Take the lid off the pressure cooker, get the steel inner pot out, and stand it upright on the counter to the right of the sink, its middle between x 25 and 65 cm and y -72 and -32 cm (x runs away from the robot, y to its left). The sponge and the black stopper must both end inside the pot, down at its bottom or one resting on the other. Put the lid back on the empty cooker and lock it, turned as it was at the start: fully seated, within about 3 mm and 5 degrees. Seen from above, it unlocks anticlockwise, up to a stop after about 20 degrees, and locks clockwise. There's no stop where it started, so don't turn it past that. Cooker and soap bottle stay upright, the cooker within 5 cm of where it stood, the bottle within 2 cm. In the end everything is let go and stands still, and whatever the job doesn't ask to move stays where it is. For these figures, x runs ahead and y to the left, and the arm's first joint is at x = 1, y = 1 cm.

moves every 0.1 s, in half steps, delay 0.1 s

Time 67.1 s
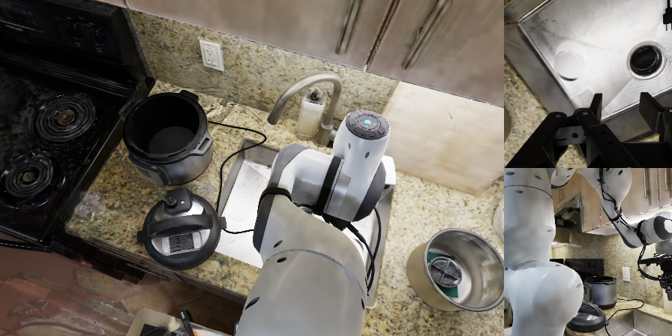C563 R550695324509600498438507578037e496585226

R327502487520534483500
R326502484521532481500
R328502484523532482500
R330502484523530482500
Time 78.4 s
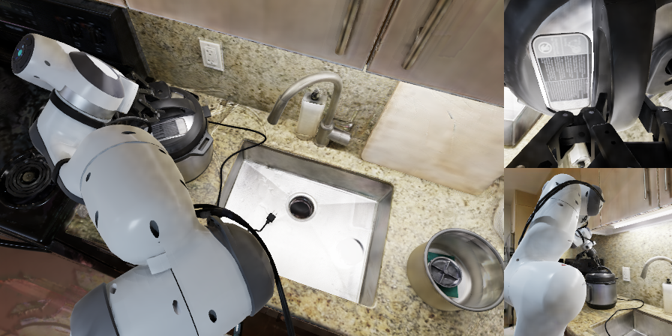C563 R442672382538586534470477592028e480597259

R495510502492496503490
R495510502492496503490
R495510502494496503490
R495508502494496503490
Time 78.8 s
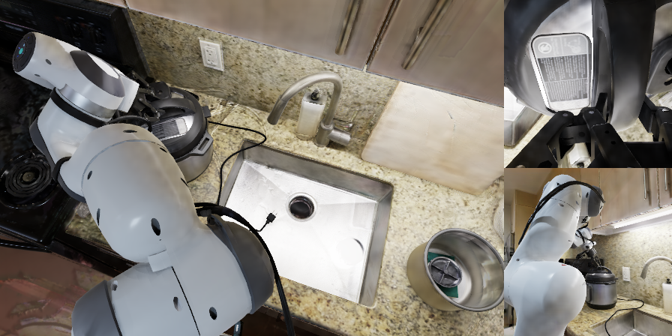C563 R441672383538586534469478592028e480597260

R496508500
R496508500
R497506501
R498506499
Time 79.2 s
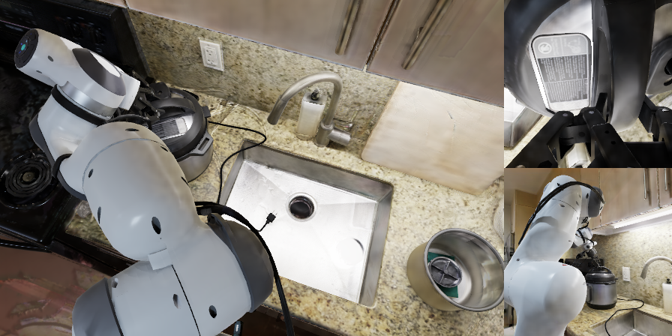C563 R441673383537587532468479592028e480598261

R498506499
R498506499
R498506499
R498506499
R498506499
R498506499
R498506499500508500490
R498506499500514500490
R499506497500522500490
R499506497502528501490
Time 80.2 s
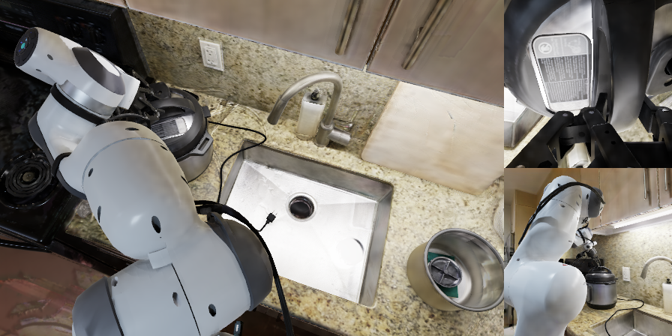C563 R441673383537587531469480593028e480598261

R499504497503530499490
R499504497503532499490
R499504497503532499490
R499502497503530499490
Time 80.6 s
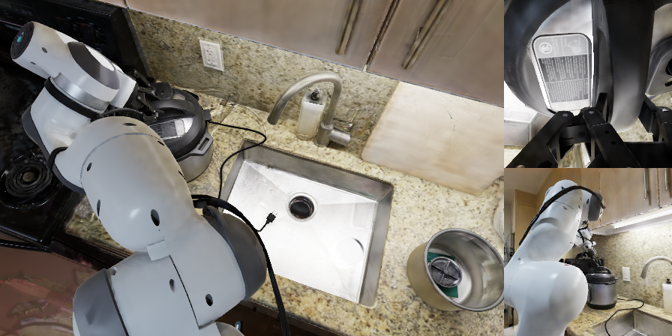C563 R441673382540588527480480596028e478600264

R499502497503528499490
R499502497503526499490
R498502499503520499490
R499502497504514497490
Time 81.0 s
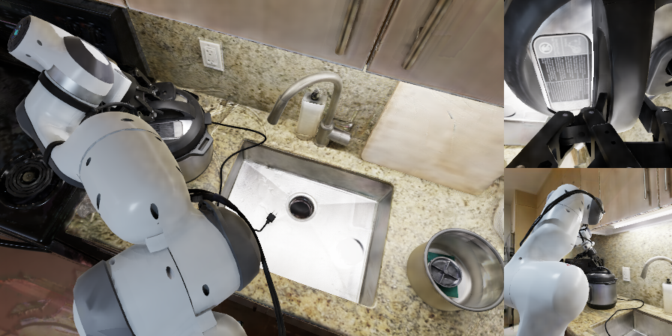C563 R441673382543588522489481597028e477602267

R498502499505512498490
R498502499504510500490
R498502499504510500490
R498502499504508500490
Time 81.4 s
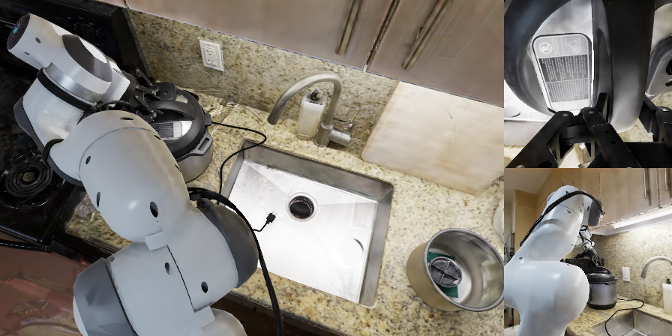C563 R441673382544587521492480598028e476603267

R498502499503504499490
hold
hold
hold
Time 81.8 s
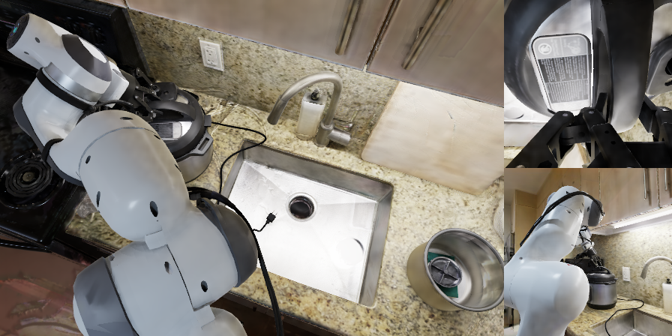C563 R441673382544587521495479598028e476603268

R500500500501500498530
R500500500501500498530
R489482494501500498530
R486462493501498498522
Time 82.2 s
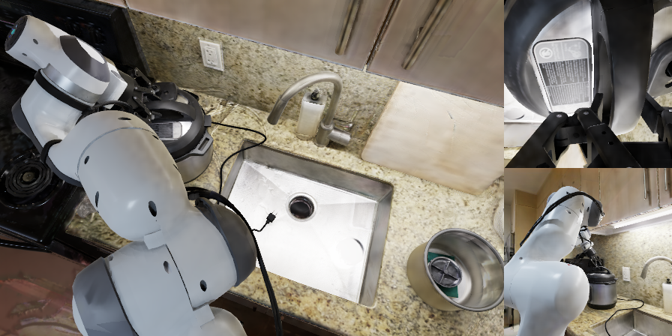C563 R440673382544587521495479598040e476603268

R483432471501498498513
R481412450
R489416429
R498426411
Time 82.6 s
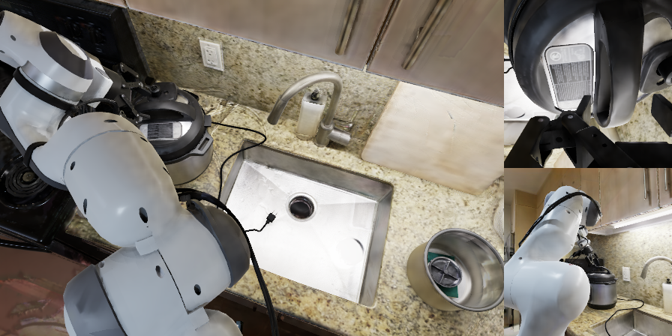C563 R435666379545587523495477597058e474602266

R511448418
R521468425
R526484446
R529496461
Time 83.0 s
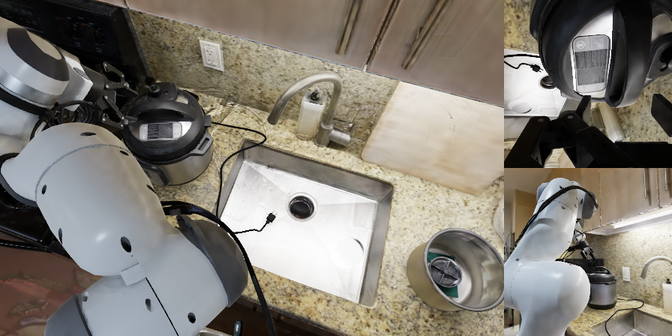C563 R432658370544587523494477597058e474598259

R530500473
R527502478
R525500482
R525498482
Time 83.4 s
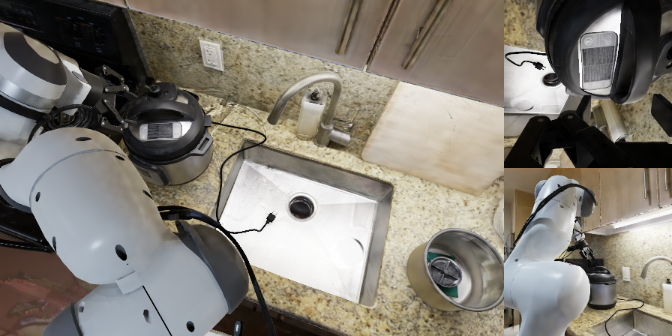C563 R432658368545586523494477597058e474596257

R522496484
R513496489
R503498495
hold
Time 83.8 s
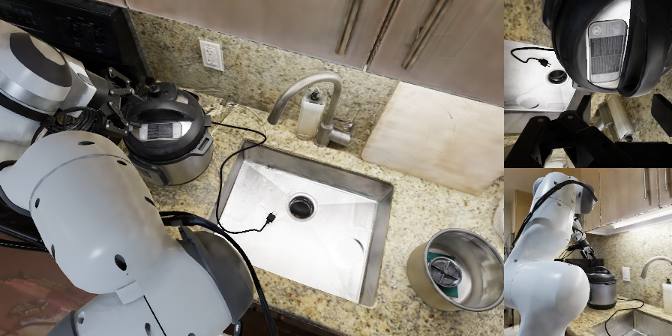C563 R436657366545587521496478598058e475595255

R495502506
R496502507
R498502508
R499502506
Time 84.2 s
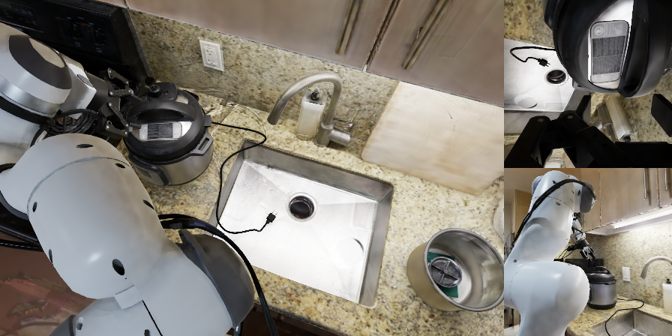C563 R435657366545587522495478597058e475594254

R498502504
R496502503
R496502503
R496502503
R496502503
R496502503
R496502503
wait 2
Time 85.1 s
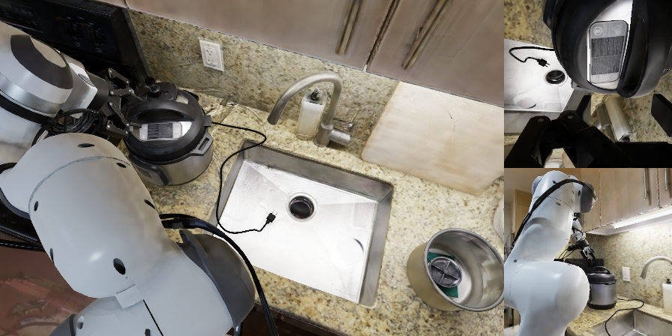C563 R436658366545587522494478597058e475594254

hold
R496498503
R499496502
R499496502
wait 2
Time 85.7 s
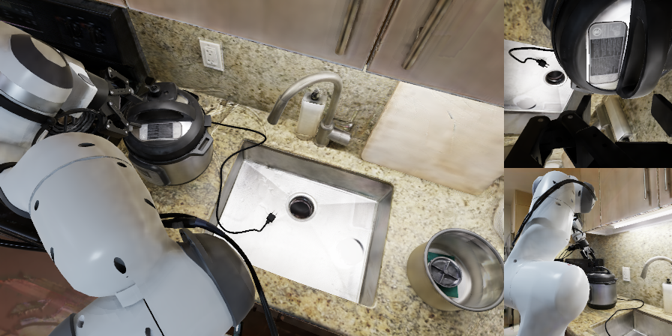C563 R435658366545587522494478597058e475595254

done
